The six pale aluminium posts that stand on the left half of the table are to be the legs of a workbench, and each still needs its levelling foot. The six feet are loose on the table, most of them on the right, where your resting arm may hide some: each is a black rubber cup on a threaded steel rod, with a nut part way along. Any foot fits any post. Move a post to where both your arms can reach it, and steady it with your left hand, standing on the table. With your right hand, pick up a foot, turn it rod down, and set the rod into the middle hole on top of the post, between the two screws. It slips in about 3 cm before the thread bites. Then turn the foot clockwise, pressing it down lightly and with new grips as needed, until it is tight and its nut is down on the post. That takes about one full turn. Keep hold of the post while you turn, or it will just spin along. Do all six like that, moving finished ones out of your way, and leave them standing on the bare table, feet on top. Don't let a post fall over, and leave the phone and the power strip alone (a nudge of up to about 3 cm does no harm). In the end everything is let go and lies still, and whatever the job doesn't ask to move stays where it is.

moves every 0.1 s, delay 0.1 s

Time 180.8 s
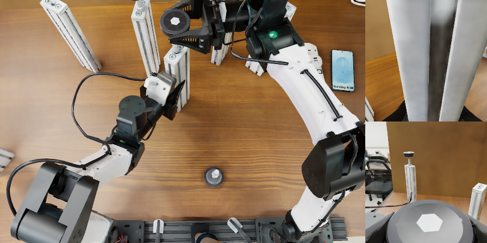C571 R487625345401498485485502599057 L493682345556520581582501443030

hold
hold
hold
hold
R501498500
hold
R501498500
R501498500
hold
R500498499
R500498499
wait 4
R500501499
R501503499
R501507499
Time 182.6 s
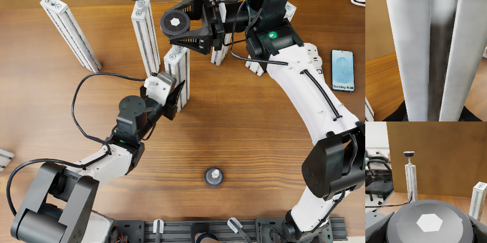C571 R487626345401498485485503599057 L493682345556520581582501443030

R501508499
R500505499500500500490
R500504499
R500505499
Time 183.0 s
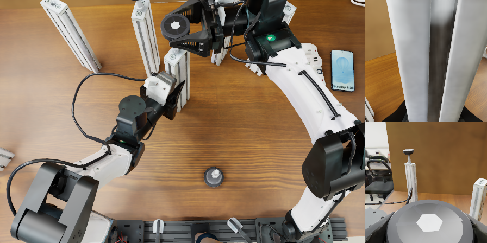C571 R487628345401499485485504599057 L493682345556520581582501443030

R501507499
R501508499
R500508499
R500508499
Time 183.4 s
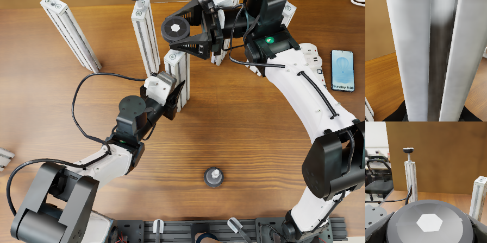C571 R487631345401499485485503599057 L493682345556520581582501443030

R500509499
R500510500
R500511500
R500514501
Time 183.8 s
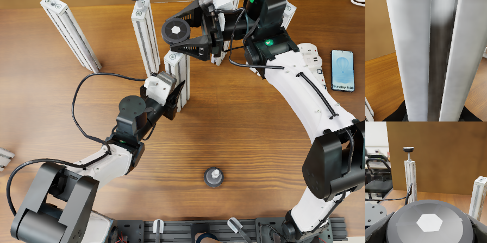C571 R487631345401498485485501599057 L493682345556520581582501443030

R500517501497500499490
R499519502496500498490
R499522502496500498490
R499524502496499498490
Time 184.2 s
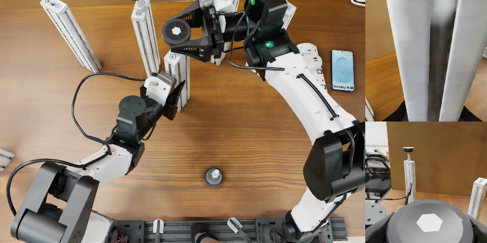C571 R487631344401498486486499599057 L493682345556520581582501443030

R499526503495499498490
R499526503495499498490
R500500500500500500490
hold
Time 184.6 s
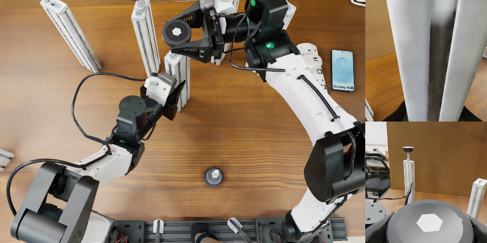C571 R487631344401498486486498599057 L493682345556520580582501443030

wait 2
R499505506497506499490
R498508512495513499490 L500501501
R500509515496523499490
R502509517496531499490
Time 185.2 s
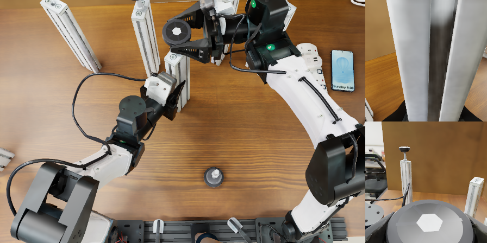C571 R487631345400498495495499600057 L493682345556520580582501443030

R504508519497538500490
R506508520497543500490 L499501501
R508508520497545500490 L498501501
R511508520497547500490 L498501501
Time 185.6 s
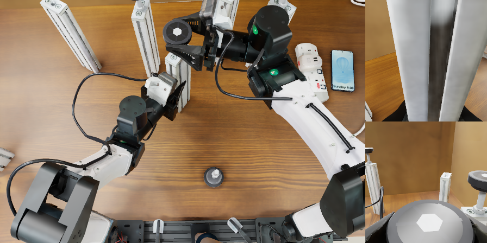C571 R488631346405499532532500595057 L493682344557520580581501442030

R513508519497547500490 L498501502
R515509518497548500490 L497501502
R517508516498548500490 L497501502
R518508513498548500490 L497501502
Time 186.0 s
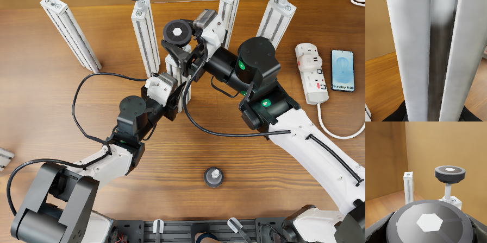C571 R489631347427499569569500573057 L493682344557520580581501442030

R519508510498548500490 L497501502
R520508508498548500490 L497502502
R520508506498548500490 L497501502
R517508505499547500490 L497501502
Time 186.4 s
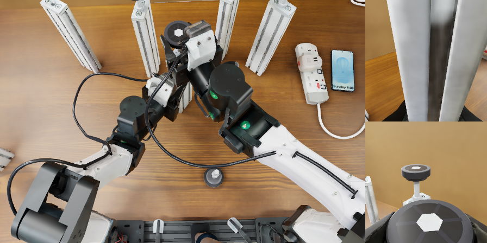C571 R492631348458499591591500542057 L494682344559519579580501440030

R515508503499547500490 L496501503
R514507501499547500490 L496501503
R512507499499546500490 L496501502
R510507497499546500490 L497501502
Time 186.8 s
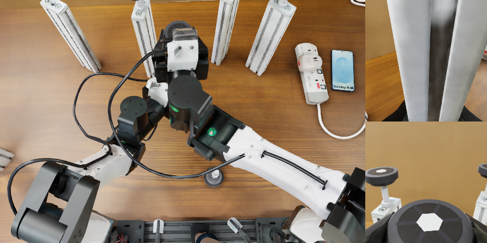C571 R493632348499499600600500501057 L494682344558519579580500441030

R508507496499541500490 L498501501
R505506496500536500490 L499501501
R504506496500527500490
R502506496499520500490
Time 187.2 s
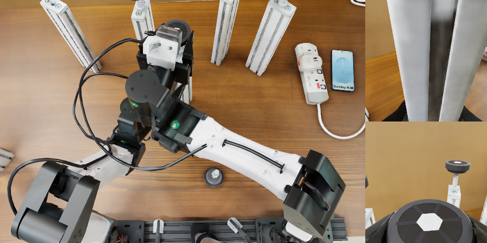C571 R494632348537498593593499463057 L494682344557519580581499442030

R501506497499513500538
R500506497500509500538
R499506498500506500522
R495508499499503499500
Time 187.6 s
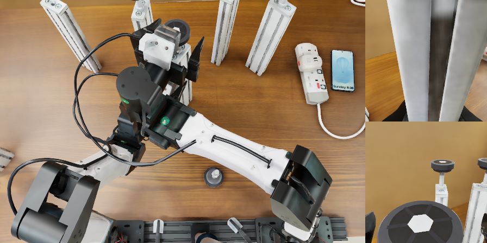C571 R496631347546498589589503454094 L494682344557519580582499442030

R493510500498502497500
R492510501498501497500
R487506504499493498500
R484500506499484499500
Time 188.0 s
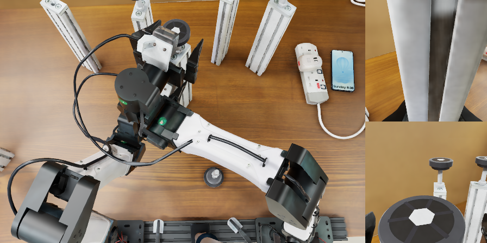C571 R495634347547499588588497453094 L494682344557519580582499442030

R483496505501472502500
R483492502502462506500
R487487498502454507500
R486485496502449508500
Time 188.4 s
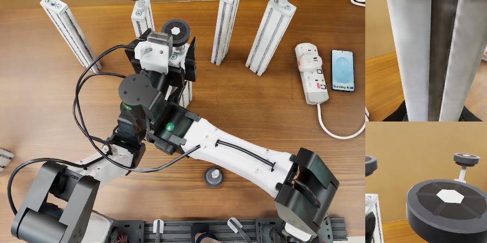C571 R490636348518500598598493482094 L494682344557519580582499442030

R486489495501447507500
R482494491500445505500
R480498486500443504500
R479499481499442503500
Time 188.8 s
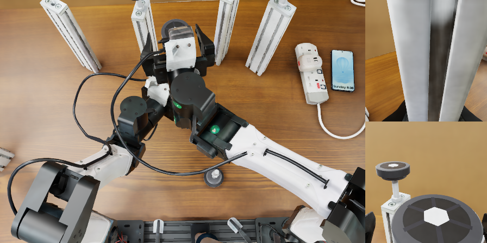C571 R490633349477500597597497523094 L494682344557519580582499442030

R481499477499442503500
R483498473499441503500
R486501470498441502500
R488502468498441501500
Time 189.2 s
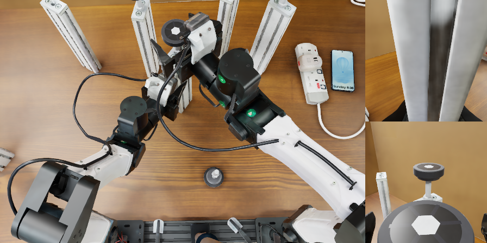C571 R489633350434500575575499566094 L494682344557519580582499442030

R489501468498442501500
R491499470498442501500
R495497472499444501500
R500496474499445502500
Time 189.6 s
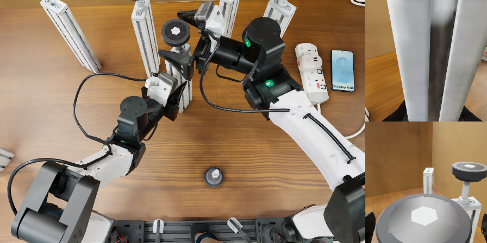C571 R487634348404500527527501596094 L494682344557519580582499442030

R502496477500451501500
R504498481499457500500
R505496483500468501500
R506495486503476502500
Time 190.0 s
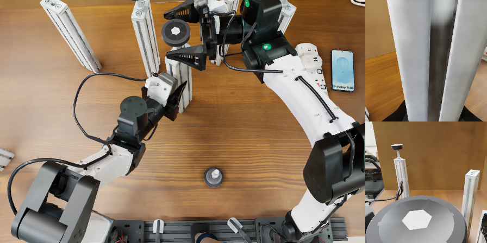C571 R485634346401500490490505599094 L494682344557519580582499442030

R507496489502485501500
R507497493501491501500
R507497496502495501500
R507498498501497501500
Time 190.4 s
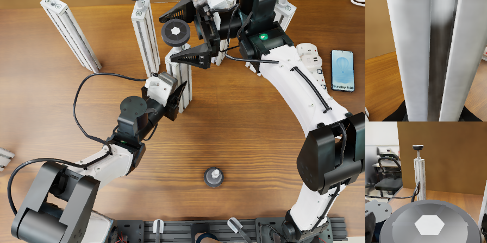C571 R485633343403499476476504597094 L494682344557519580582499442030

R506499500
R506499500
R504501500
R502502500
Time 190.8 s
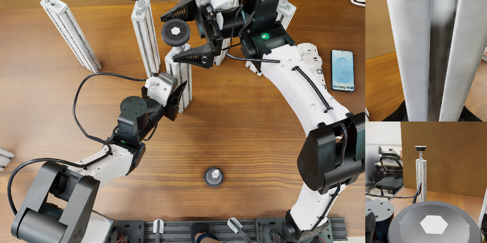C571 R486632343403498474474501597094 L494682344557519580582499442030

R501502500
hold
hold
hold
